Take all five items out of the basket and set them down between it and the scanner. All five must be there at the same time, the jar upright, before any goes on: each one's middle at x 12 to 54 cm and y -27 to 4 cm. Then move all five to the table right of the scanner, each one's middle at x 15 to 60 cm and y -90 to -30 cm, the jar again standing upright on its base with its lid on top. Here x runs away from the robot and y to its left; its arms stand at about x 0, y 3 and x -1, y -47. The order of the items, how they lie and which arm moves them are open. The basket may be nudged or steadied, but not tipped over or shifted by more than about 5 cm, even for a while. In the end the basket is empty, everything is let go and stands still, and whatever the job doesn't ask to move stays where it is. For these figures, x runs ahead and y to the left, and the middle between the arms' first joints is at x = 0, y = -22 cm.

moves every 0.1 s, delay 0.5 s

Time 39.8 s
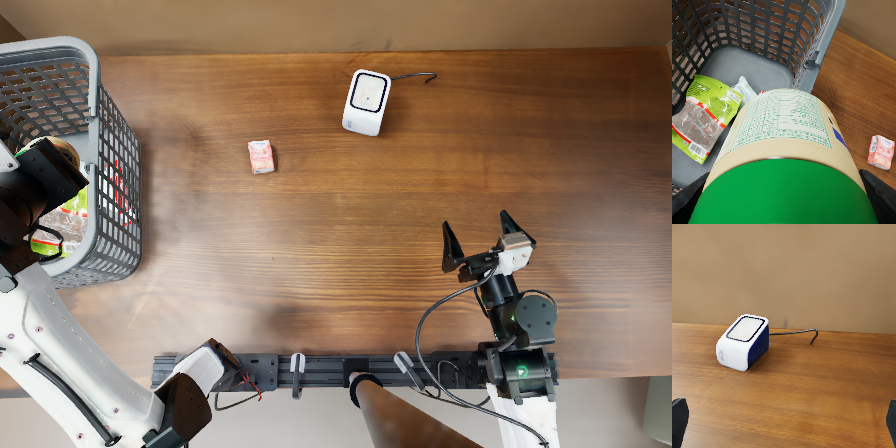C572 R558675310481503598598503519104 L407627309472572564586490549067

L520520499494506499500
L517523498493504498500
L518530498490504497500
L523537497488505496500
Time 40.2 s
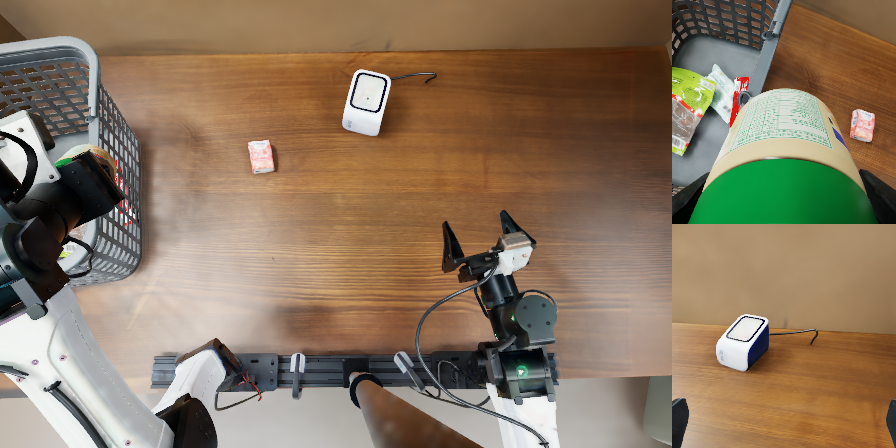C572 R558675310481503598598503519104 L419630307480573565591490540067

L515528499490503497500
L513530498490502498500
L513534497489502498500
L517541496486503497500
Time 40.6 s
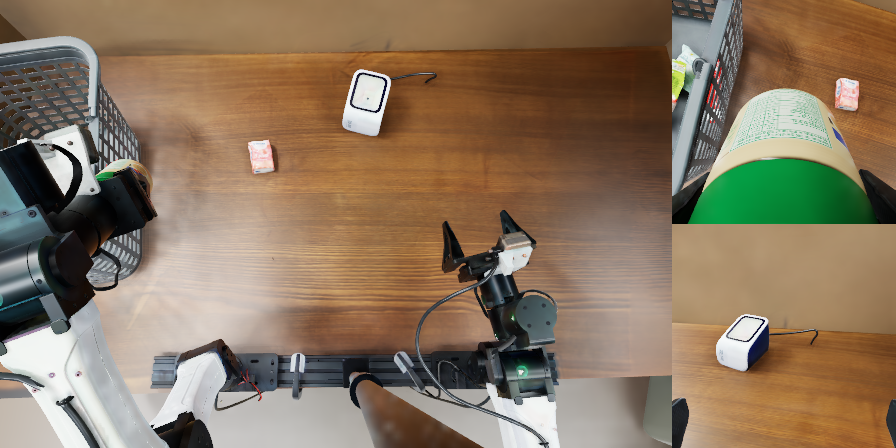C572 R558675310481503598598503519104 L428636304487578562595491531067

L511530499489501498500
L510532498489501499500
L512537497487501499500
L515544495485502499500
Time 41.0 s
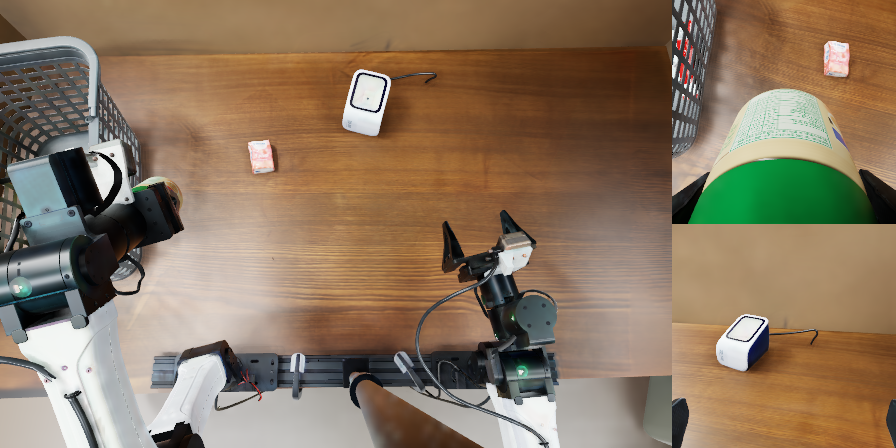C572 R558675310481503598598503519104 L435645302494584554597491525067

L509532498489500499500
L508532498489500500500
L510536498488501501500
L514544496485502501500
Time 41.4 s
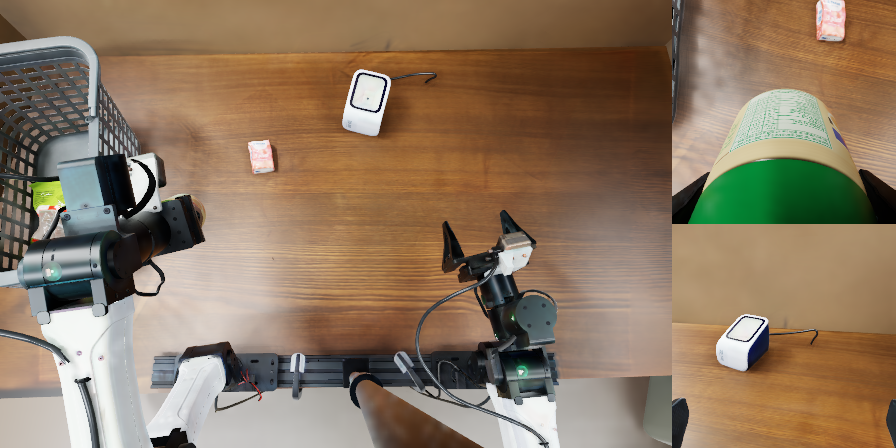C572 R558675310481503598598503519104 L440655300499590543597491521067

L509533499489500501500
L508534498489500501500
L510537496489501502500
L513545492486503502500
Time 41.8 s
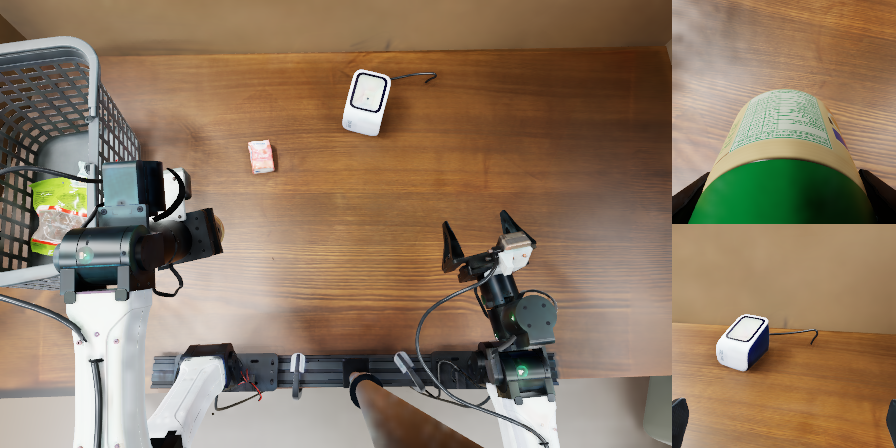C572 R558675310481503598598503519104 L445665297502595533598492517067

L509534495489501502500
L507534494489501503500
L509538493490502503500
L510546489487503503500
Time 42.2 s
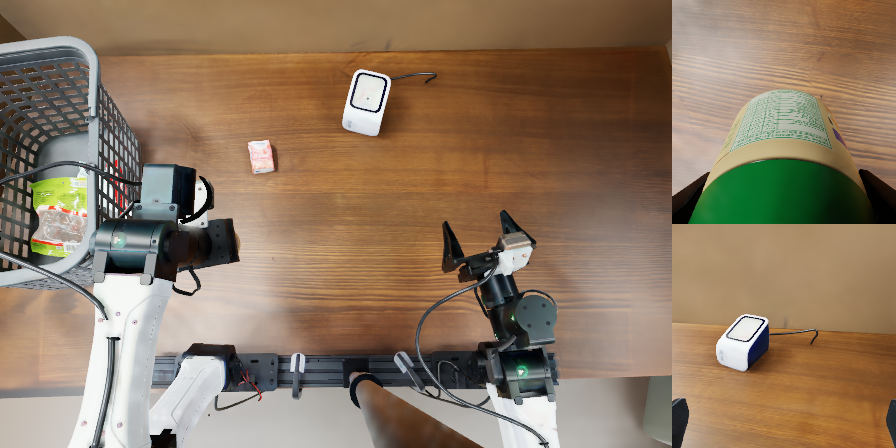C572 R558675310481503598598503519104 L449675294503597522599494514067

L506535491489501503500
L504535492491500503500
L504537493493500503500
L503540490492501503500
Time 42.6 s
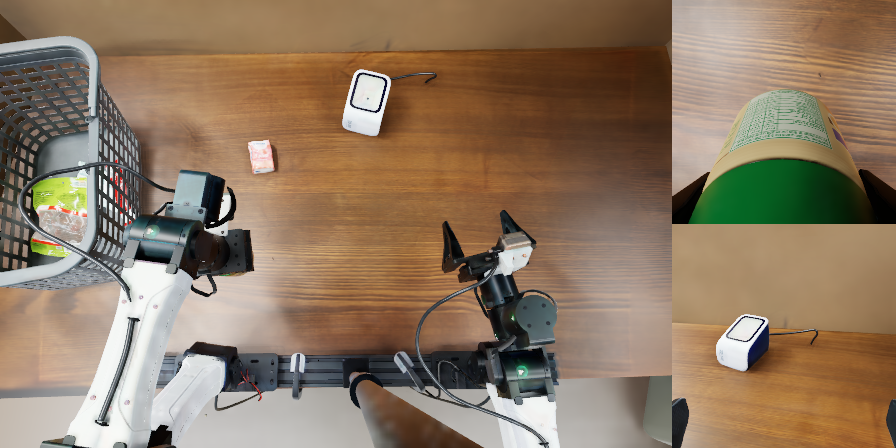C572 R558675310481503598598503519104 L454685292503599513599496509067

L502536489492500503500
L500530493494500503500
L499526495495499503500
L498523496495499502500
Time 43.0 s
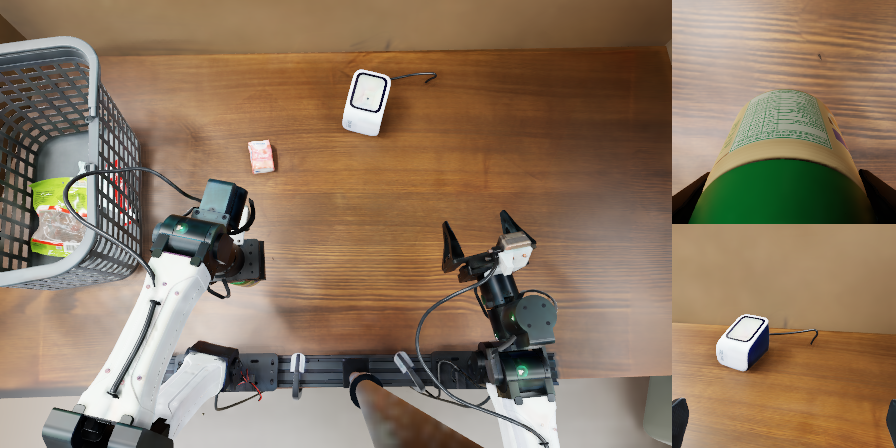C572 R558675310481503598598503519104 L456696289502600506600497506067

L497520495495499502500
L497518495496499502500
L497518496496499502500
L498518496496499502500
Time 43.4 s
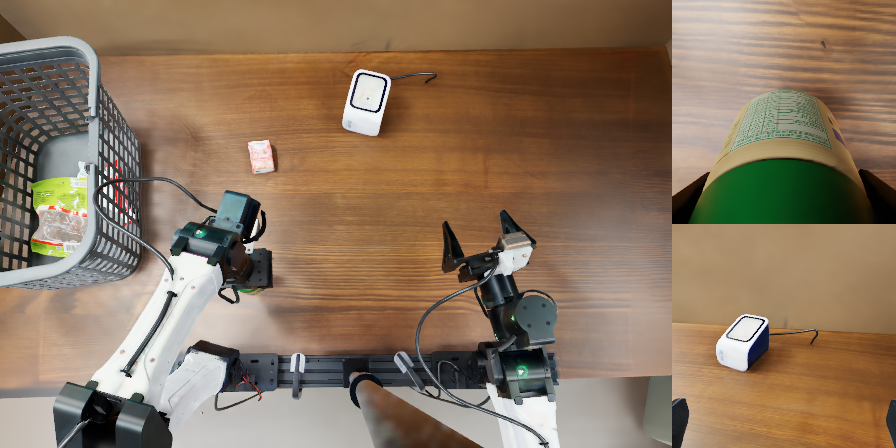C572 R558675310481503598598503519104 L458704287502600502600498505067

L497518496496499502500
L497515495496499502500
L497512495496499502500
L497510496496499502500
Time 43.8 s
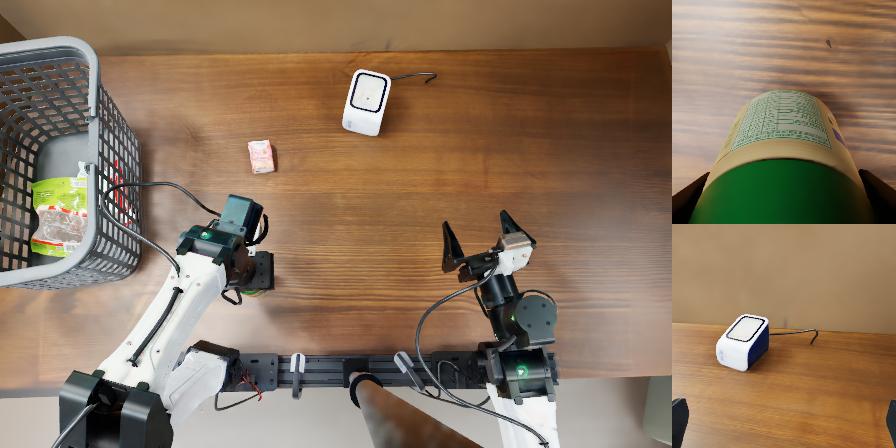C572 R558675310481503598598503519104 L458708287501600502600498505067

L498509497496499502500
L498509497496499502500
L498509497497499502500
L498507497497499502500
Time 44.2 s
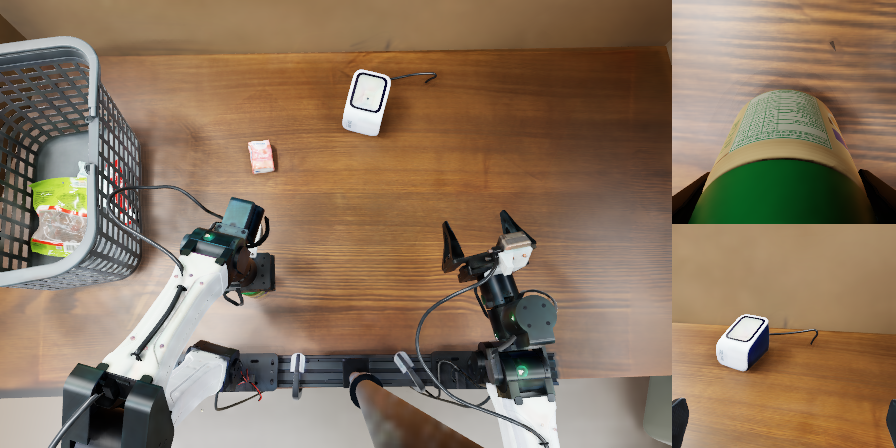C572 R558675310481503598598503519104 L457710287501600501600499505067

L498504498
L498502499
hold
hold
hold
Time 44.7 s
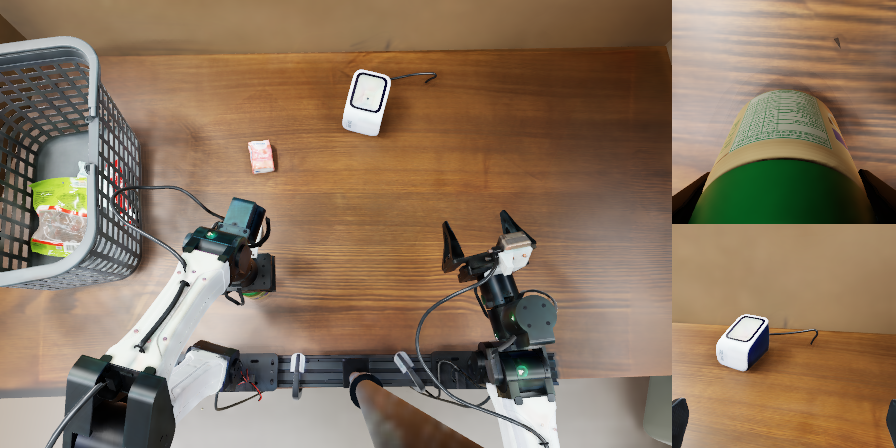C572 R558675310481503598598503519104 L457712286501600499600500505067

hold
L500500500500500500524
L500500500500500500524
L500500500500500500512
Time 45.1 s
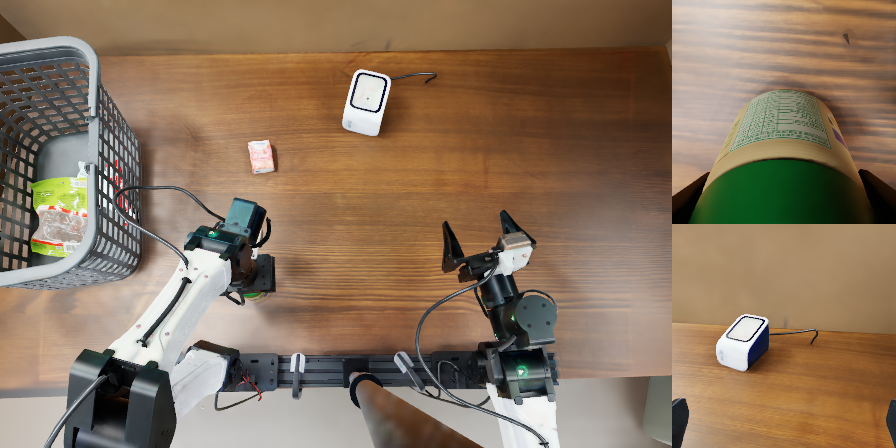C572 R558675310481503598598503519104 L457712286500600497600501506067

hold
hold
hold
L501489501504500499500
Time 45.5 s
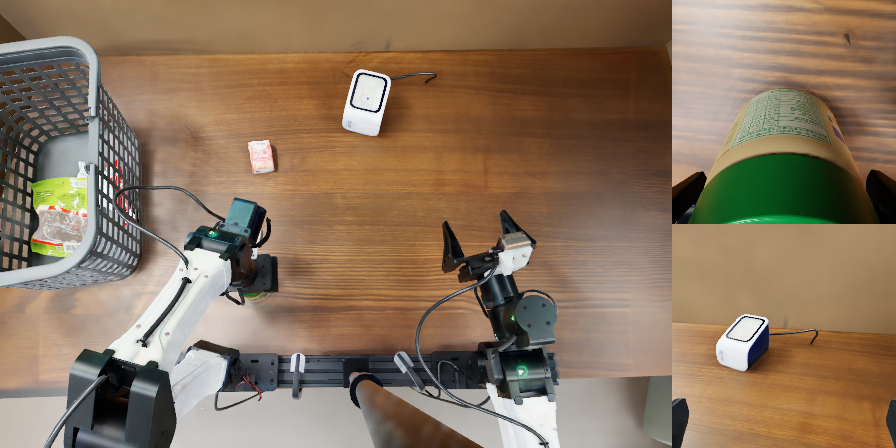C572 R558675310481503598598503519104 L457712286499600498600501506090

L501479502507500498500
L498460507513499497500
L497446514518499496500
L491434525521497497495
L484430529521496498495
L476431528519495500491
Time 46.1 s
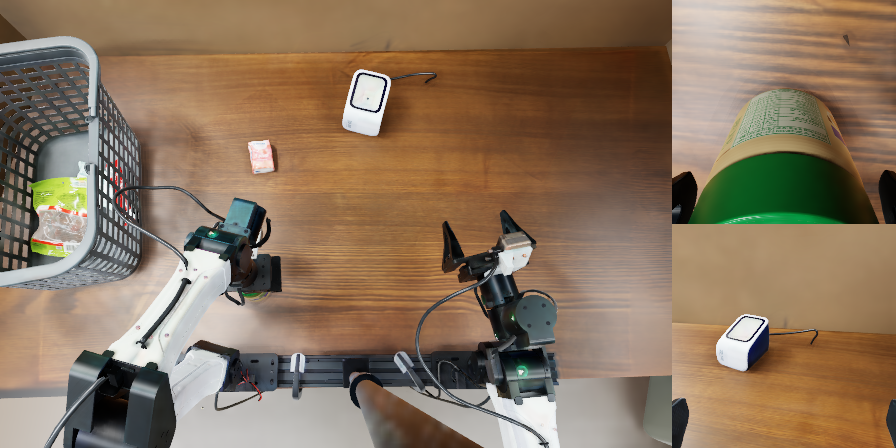C572 R558675310481503598598503519104 L457711286500600500600500506090

L472432526518495502491
L468433524517496504491
L465434523516496506491
L462436522514496507491
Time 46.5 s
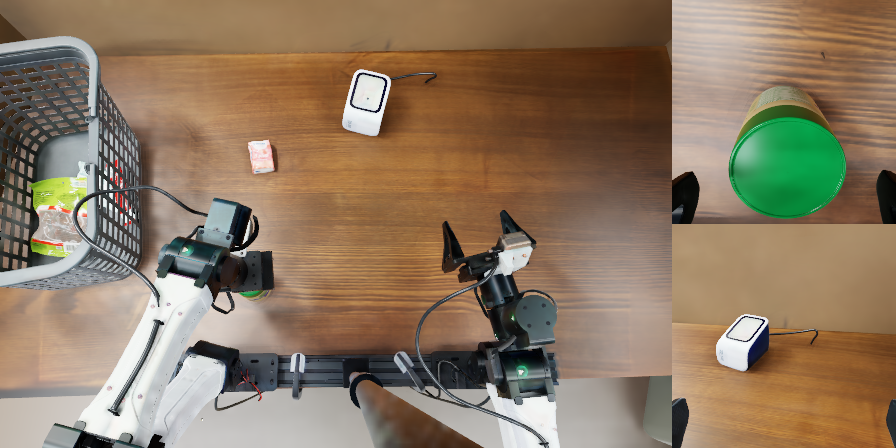C572 R558675310481503598598503519104 L455693290503599517599496510086

L460439522512496508491
L456443521510496509491
L454446521509496509491
L450450521507496509491
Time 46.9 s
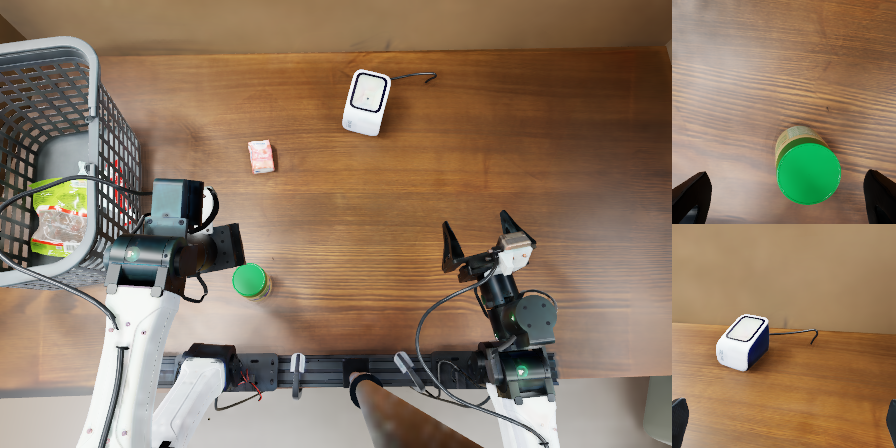C572 R558675310481503598598503519104 L445673298498594534598495518072

L447453521506496510491
L451464518504497508491
L456473514502499507493
L460478512501500506500
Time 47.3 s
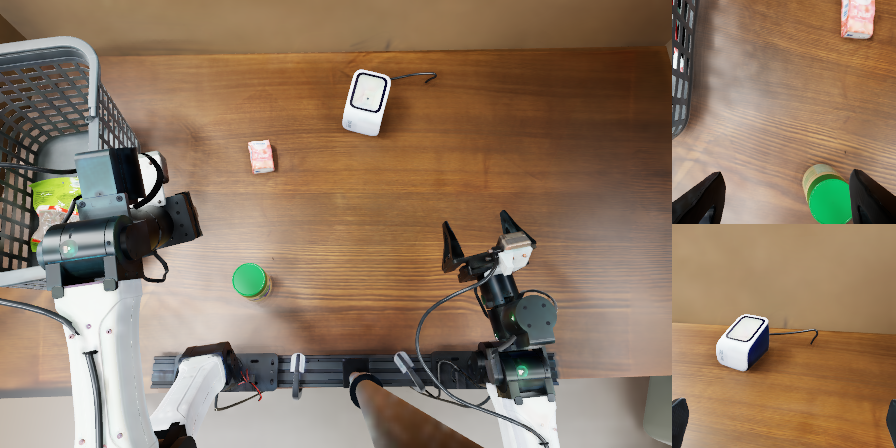C572 R558675310481503598598503519104 L431654306488589545596499527058

L473483508501501504500
L473488509500501503500
L468490510499500502500
L460491513499500502500
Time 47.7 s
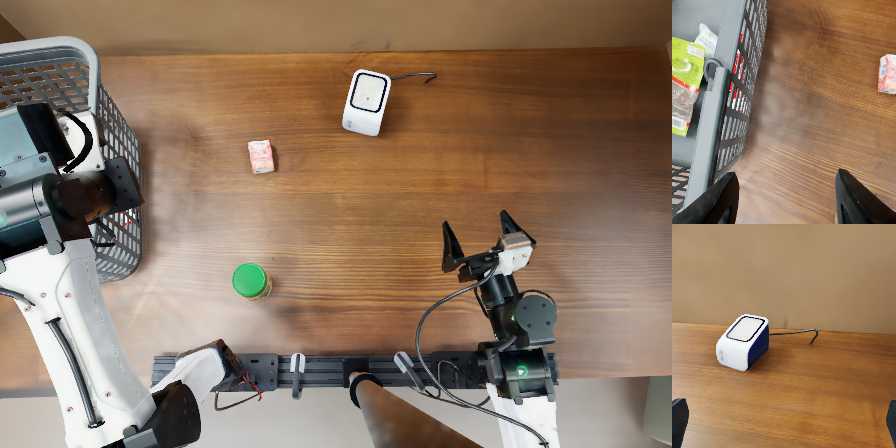C572 R558675310481503598598503519104 L414643313477585547593506535045

L472494509
L474498509499502501500
L471500510499502500500
L463505513499501499500
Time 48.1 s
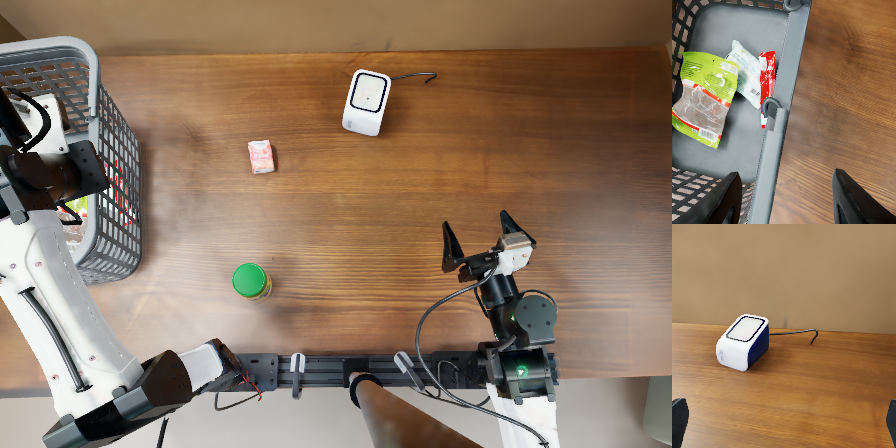C572 R558675310481503598598503519104 L403640316472585545592510538045

L473506510
L478511511498503498500
L478512513498504498500
L473518515497504497500
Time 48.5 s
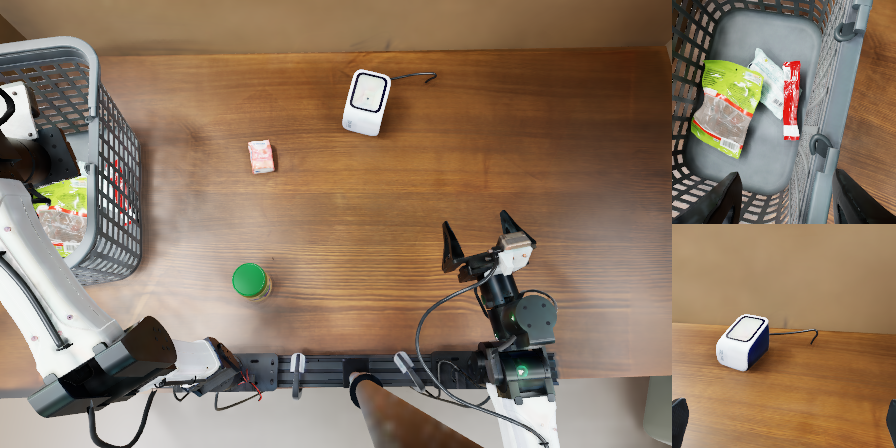C572 R558675310481503598598503519104 L392641320470586541591512540045

L479516511497504496500
L486520512497505495500
L490521515498506495500
L490527518497507494500
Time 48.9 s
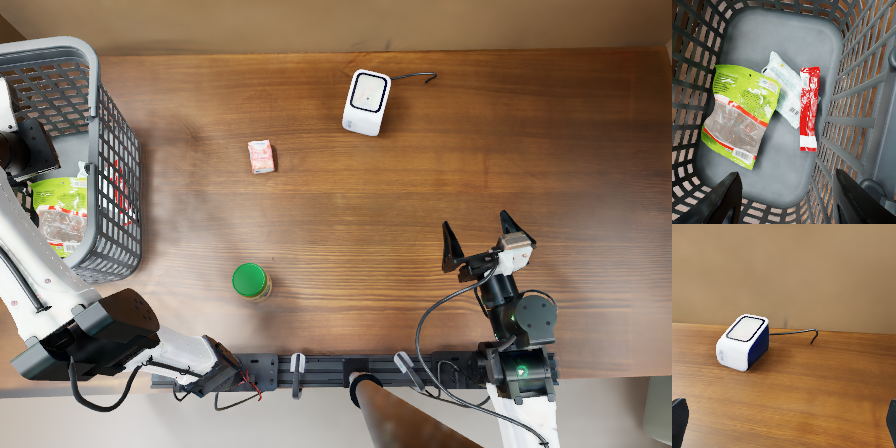C572 R558675310481503598598503519104 L383647324472588537591512540045

L492521514498506495500
L496523514498506495500
L500523515498506495500
L502530519497507493500
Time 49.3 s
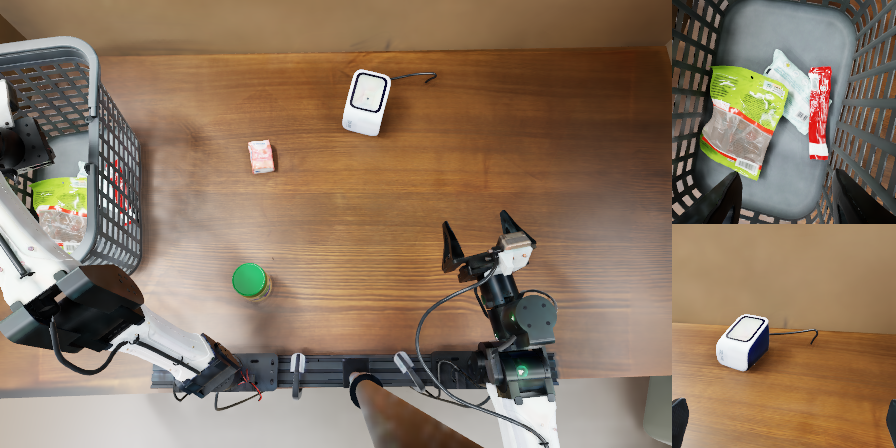C572 R558675310481503598598503519104 L377656328477592532592510537045

L501525517498506494500
L504526517498507494500
L508526518498507494500
L509528519497508494500
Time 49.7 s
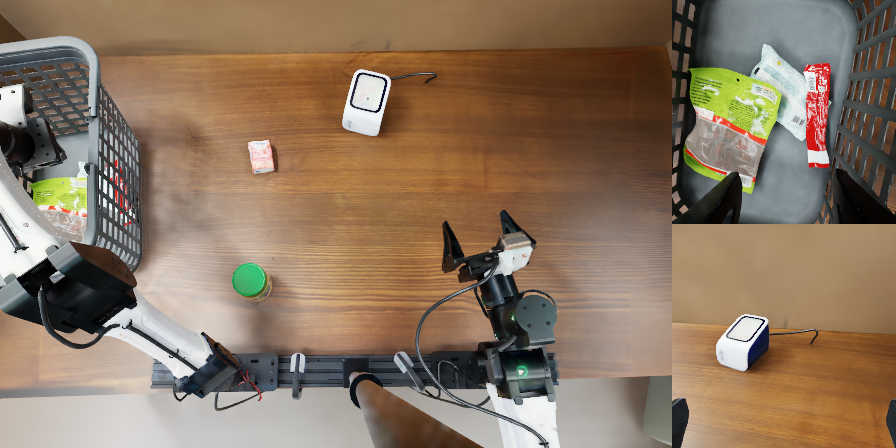C572 R558675310481503598598503519104 L375665332484595527594507533045

L508525517498507494500
L506522514499505495500
L504516511500504496500
L503514510501503497500
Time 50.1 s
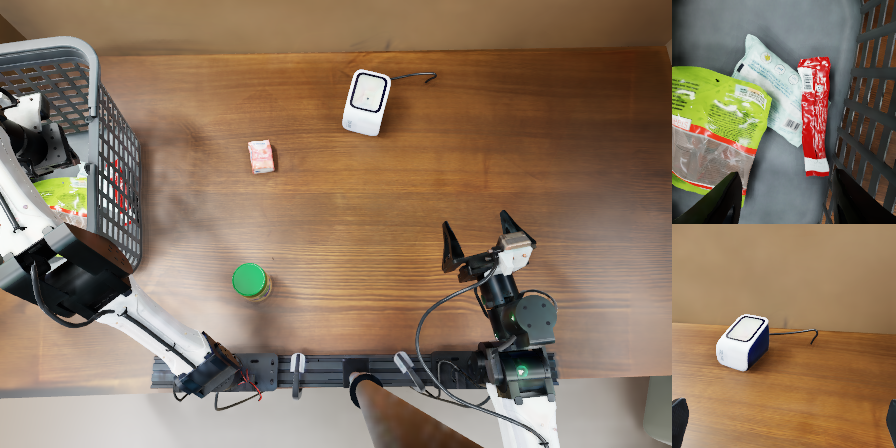C572 R558675310481503598598503519104 L375676335491598520595502530045

L503515510501503497500
L504514508500503497500
L506516505499503496500
L506517505499503496500
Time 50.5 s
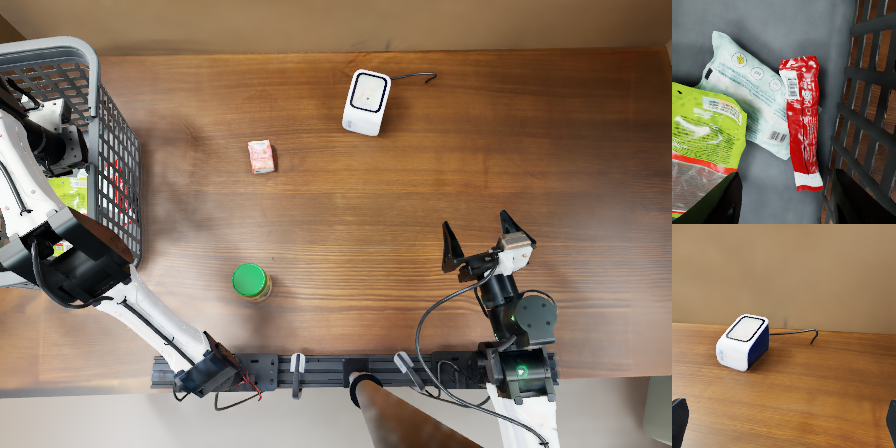C572 R558675310481503598598503519104 L377685338497599515596499527045

L506517505499503496500
L505516505499503496500
L505515505499503496500
L505512504500503496500
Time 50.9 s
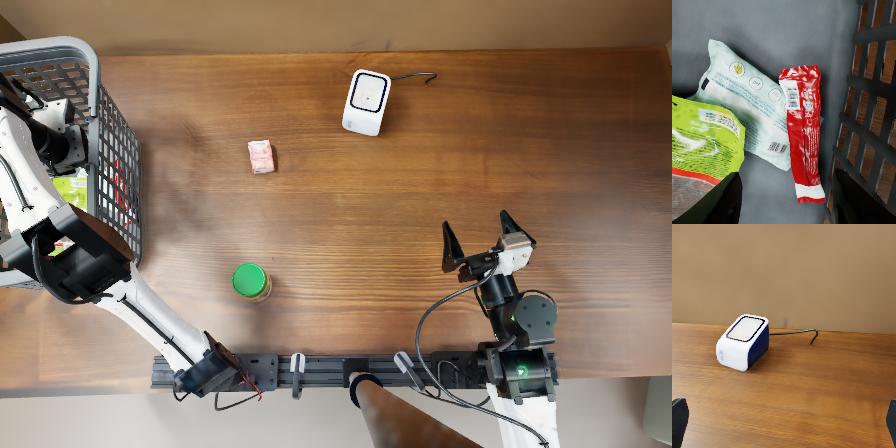C572 R558675310481503598598503519104 L376688339497599515596499526045

L505509504500503496500
L505506504501503497500
L505506504501503497500
L505505504501503497500
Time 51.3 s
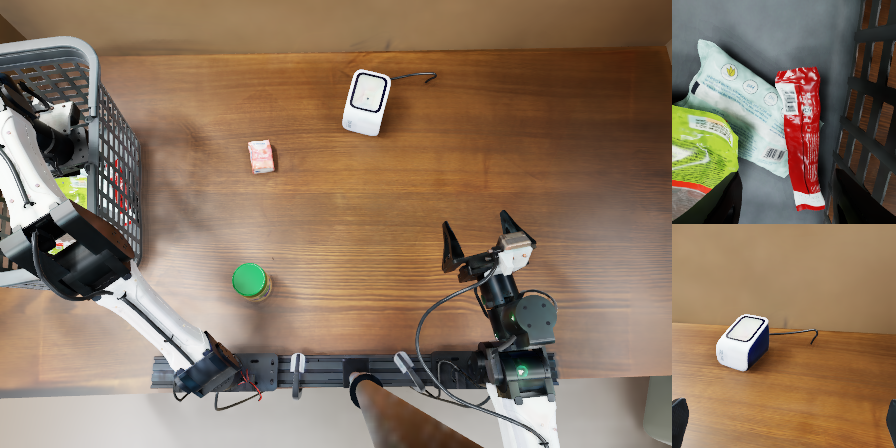C572 R558675310481503598598503519104 L377691340498599514597498526045

L505505503501503497500
L504505503500502497500
L503505502
L502502502
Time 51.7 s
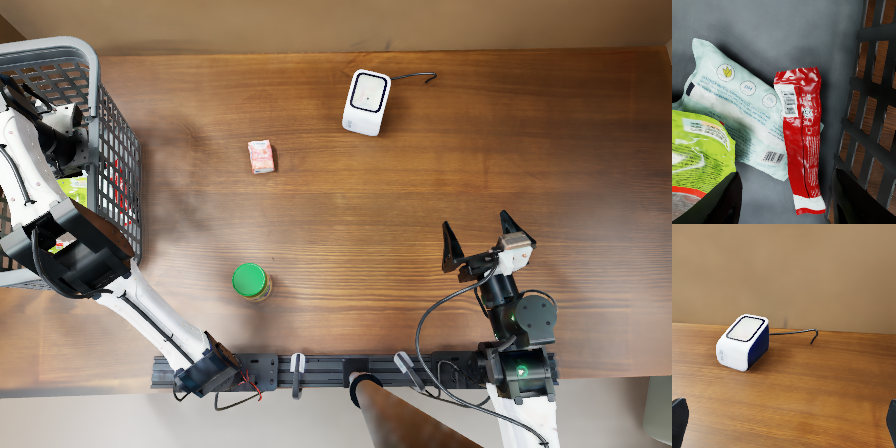C572 R558675310481503598598503519104 L377692340498599513597498526045

L501498501
L499495500
L499495500
L499495500
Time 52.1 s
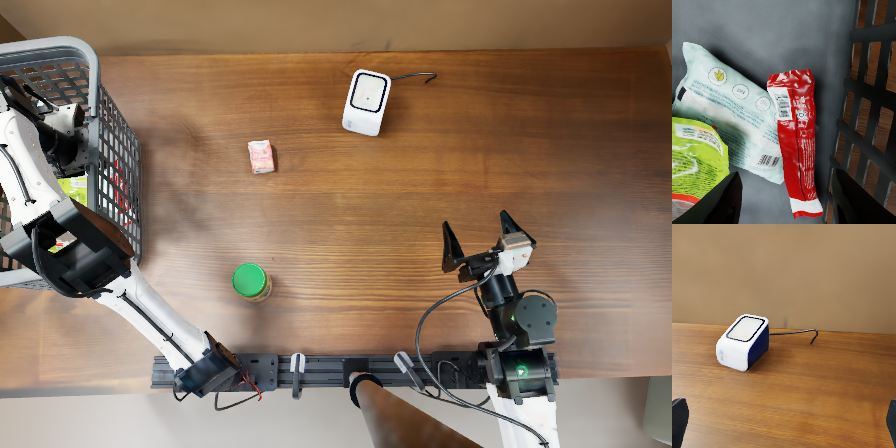C572 R558675310481503598598503519104 L378694340501599513597496524045

L498495501
L498496501
L499498500
hold
hold
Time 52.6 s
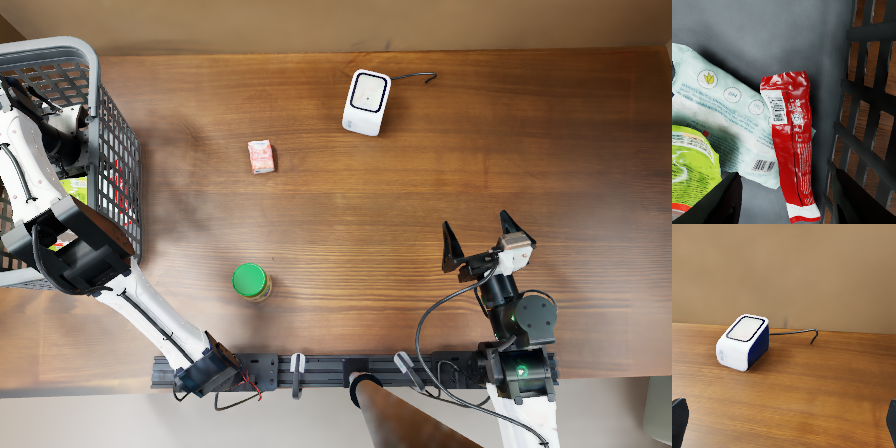C572 R558675310481503598598503519104 L378694341502599513597495524045

hold
L501505499500502500500
L503511500501505499500
L504517500501505499500
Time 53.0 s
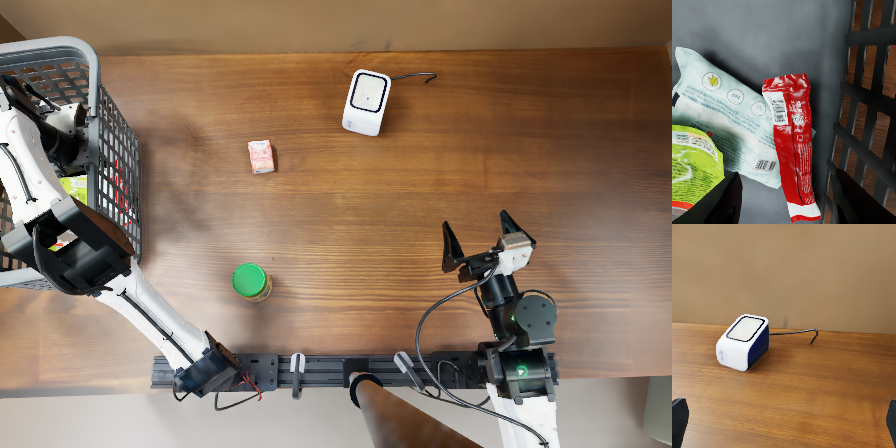C572 R558675310481503598598503519104 L378694341501599514597495524045

L505518500501505499500
L504518502501504499500
L503517503
L503516503
L504513501
L505512501
L504512502
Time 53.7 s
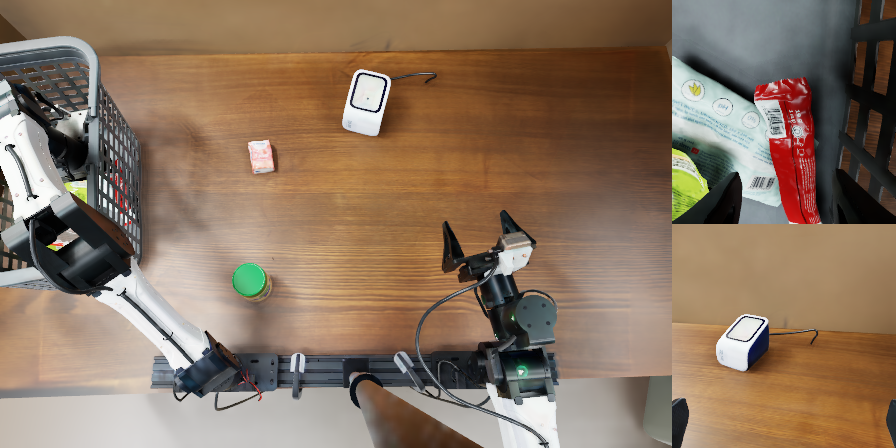C572 R558675310481503598598503519104 L378701341503599513598494520045

L504513501
L504513501
L504510501
L504512500
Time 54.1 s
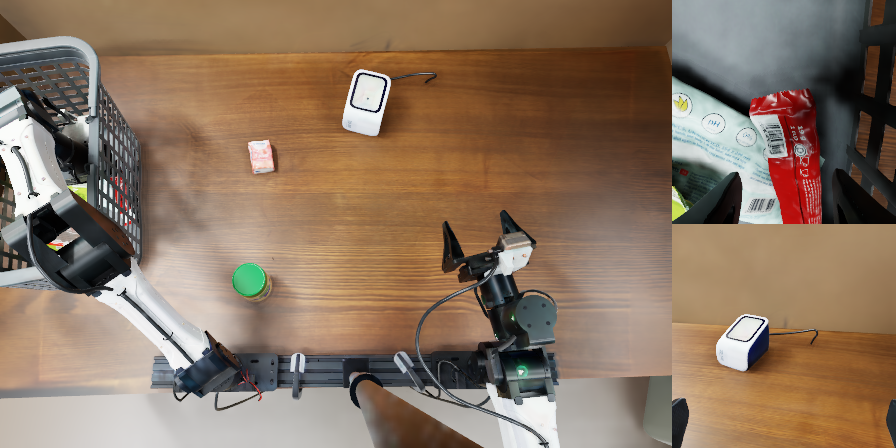C572 R558675310481503598598503519104 L378705342503599515598494519045

L504513501
L504514500
L504512500
L504511499
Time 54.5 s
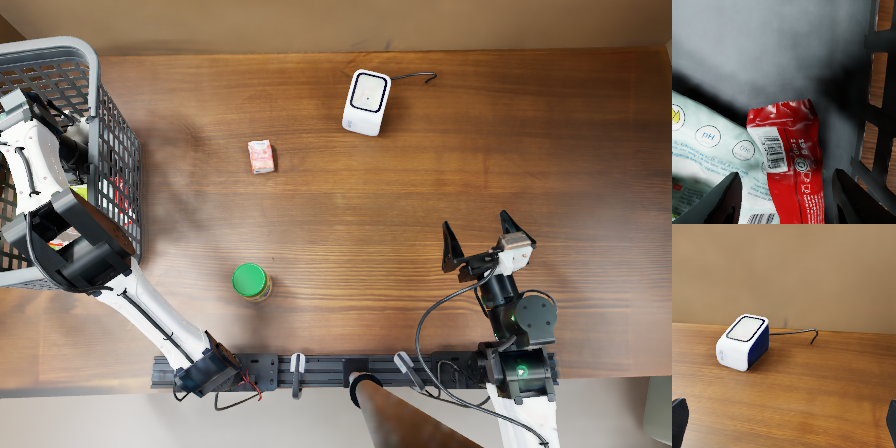C572 R558675310481503598598503519104 L378707343503599515598495518045

L504511499
L504511499
L504510499
L504510499
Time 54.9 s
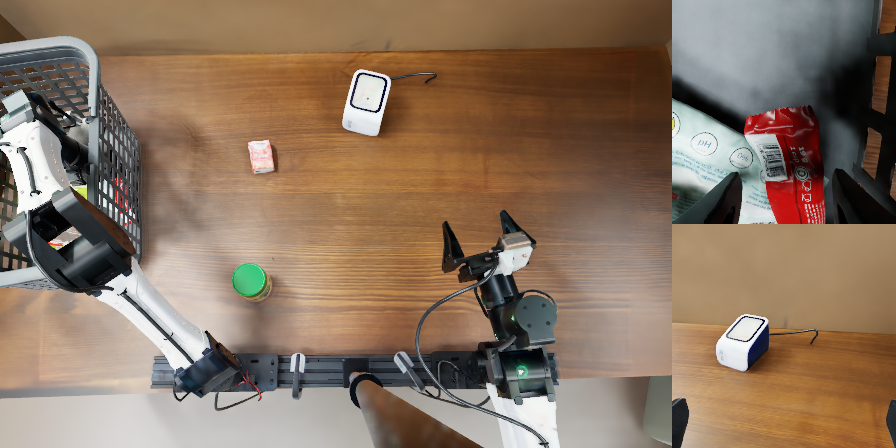C572 R558675310481503598598503519104 L378708343502599515598495518045

L504508499
L502506500
L502505500
L502504500
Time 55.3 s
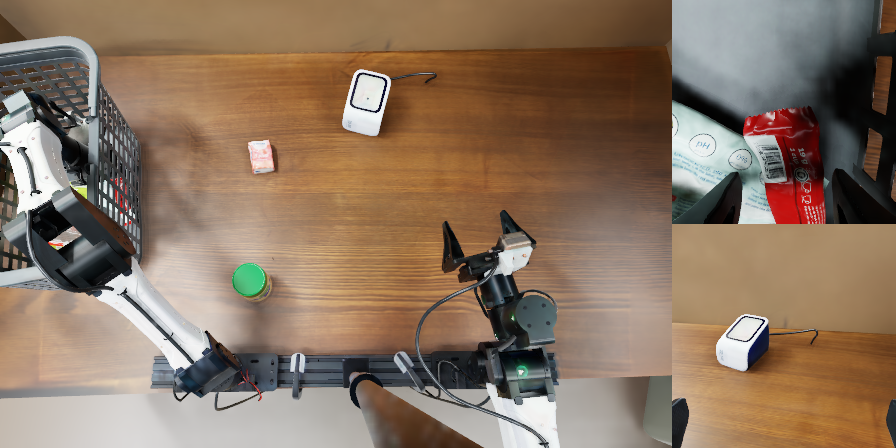C572 R558675310481503598598503519104 L379709343502599515598495518045

L502503500
L501502500
L501502500
L501502500
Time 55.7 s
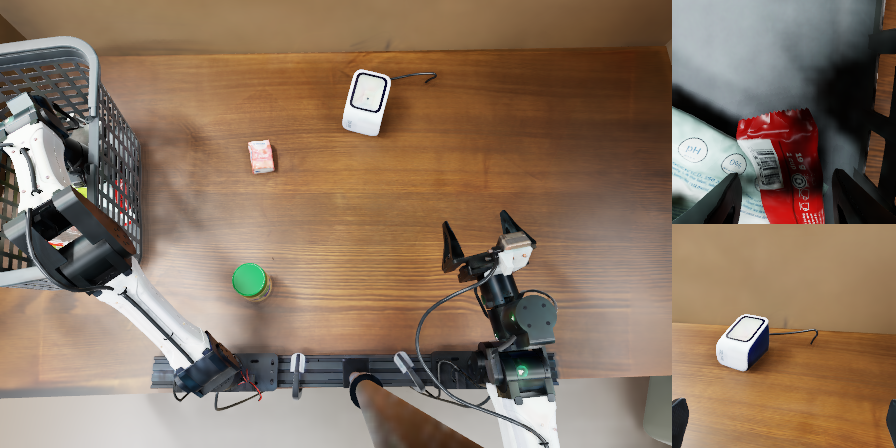C572 R558675310481503598598503519104 L379710343503599515598494518045

L501502500
L501502500
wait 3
L501501500500500500495
L501501500500500500495
L501501499500500500491
L501501499500500500491
L501501499500500500491
L502500499499500499491
L502500498499500499491
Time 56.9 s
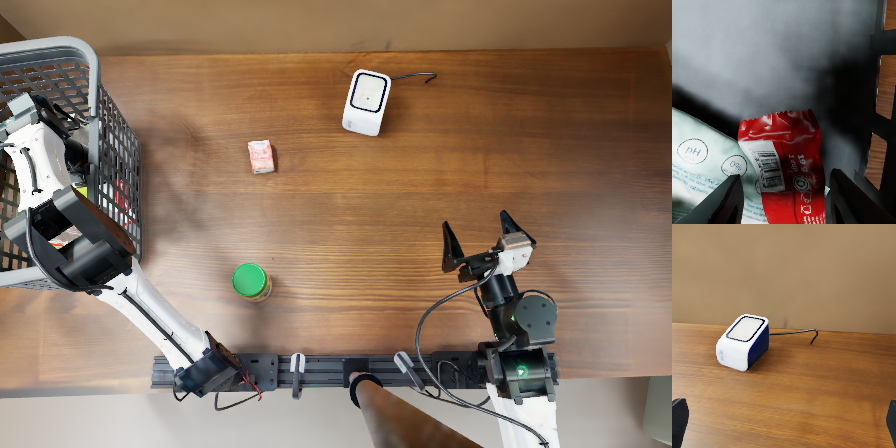C572 R558675310481503598598503519104 L379710343503599515598494518040

L501500499500500500491
L500500500500500500491
L501500498499500499495
L501500498499500500495
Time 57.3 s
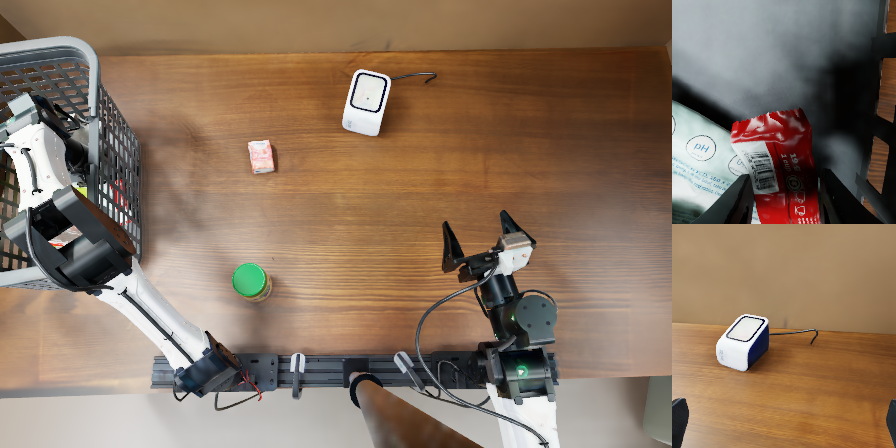C572 R558675310481503598598503519104 L379710343503599515598495518032

L500500500500499500495
L500500500500499500506
L499494499501499501500
L498488499502499501500
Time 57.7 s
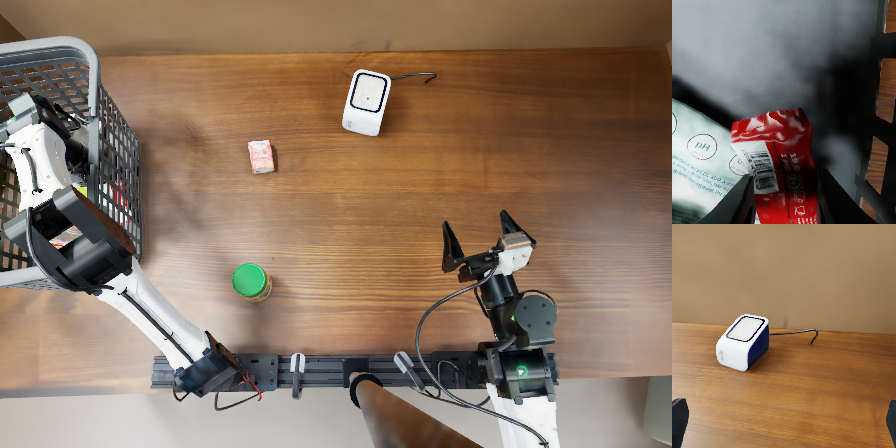C572 R558675310481503598598503519104 L379710343503599515598494518030

L495476499504499503500
L492464499507498505500
L490453499509498507500
L487443500511497509500
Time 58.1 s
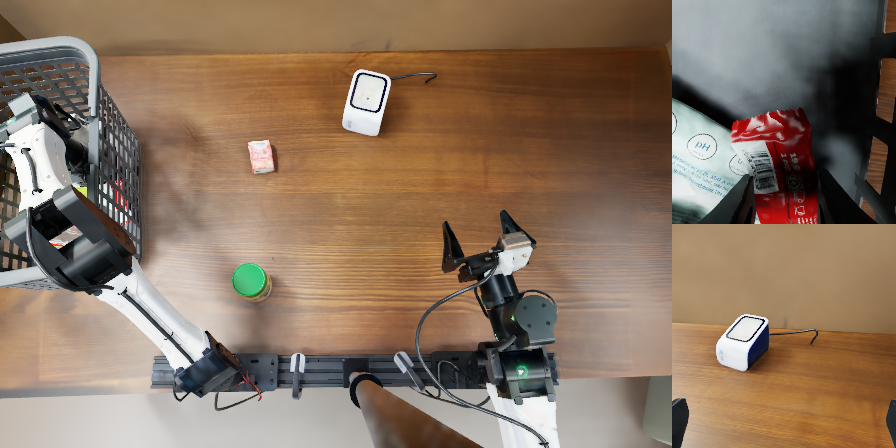C572 R558675310481503598598503519104 L379710343503599515598494518030

L486446501511497509500
L487453502510498508500
L488464501507498506500
L488470500506498506500
L488470501506498506500
L488470501506498506500
